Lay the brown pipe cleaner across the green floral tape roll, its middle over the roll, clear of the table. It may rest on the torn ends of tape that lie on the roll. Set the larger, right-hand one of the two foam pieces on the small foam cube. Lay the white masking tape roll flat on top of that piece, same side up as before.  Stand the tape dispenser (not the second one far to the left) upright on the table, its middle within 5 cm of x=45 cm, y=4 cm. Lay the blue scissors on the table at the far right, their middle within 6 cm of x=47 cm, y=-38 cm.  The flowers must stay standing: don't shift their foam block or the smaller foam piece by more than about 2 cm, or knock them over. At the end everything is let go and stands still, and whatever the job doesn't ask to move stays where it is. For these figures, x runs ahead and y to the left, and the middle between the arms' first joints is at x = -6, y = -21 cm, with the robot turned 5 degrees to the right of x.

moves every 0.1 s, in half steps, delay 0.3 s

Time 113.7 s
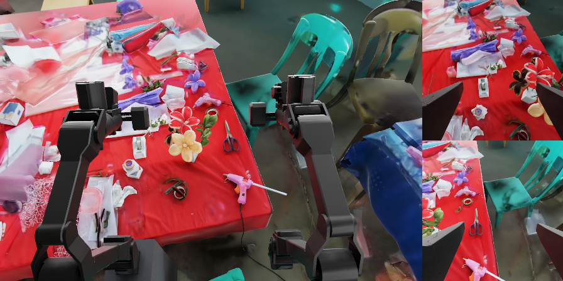C556 R546645374497564577600500504086 L433645370498564577600499503086

hold
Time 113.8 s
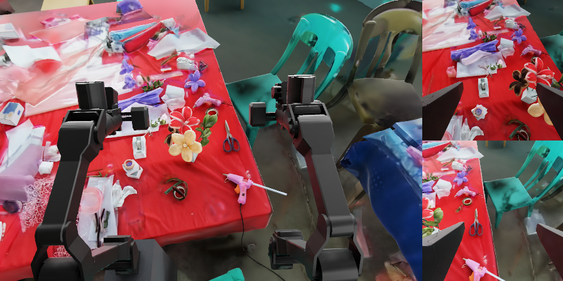C556 R546645374497564577600500504086 L433645370498564577600499503086

done
